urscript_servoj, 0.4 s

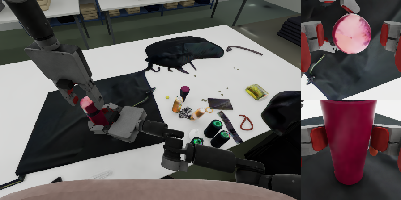R joints -79 113 -165 62 -20 -20 -154, 416 269 107, 37 86 -35, 92 -39 0, 47. L joints -33 83 14 -60 -123 99 138, 408 267 226, 1 0 -100, 21 98 0, 100. Torso joints 18. Base. Camera 80 -2 677, 61 0 -79, 0 -100 0
servoj([-1.3749, 1.9807, -2.8823, 1.0849, -0.3548, -0.3536, -2.6906]) # right
rq_move(141) # right
servoj([-0.5841, 1.4516, 0.2417, -1.0473, -2.1442, 1.7276, 2.4124]) # left
rq_move(15) # left
set_torso([0.018])
set_base([0.000, 0.000, 0.0000])

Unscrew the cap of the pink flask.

servoj([-1.3756, 1.9792, -2.8866, 1.0853, -0.3590, -0.3522, -2.6905]) # right
rq_move(206) # right
servoj([-0.5710, 1.4620, 0.2493, -1.0209, -2.1418, 1.7301, 2.4298]) # left
rq_move(208) # left
set_base([0.000, 0.000, -0.0005])
